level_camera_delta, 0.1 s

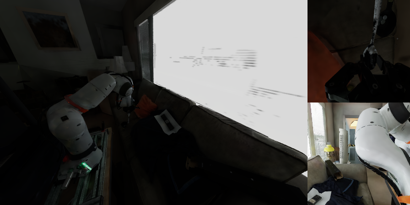R -340 706 998, -12 97 20, -97 -7 -23, 38. Camera 794, 0 48 88, 100 0 0

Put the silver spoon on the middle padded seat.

R485535519502494500463
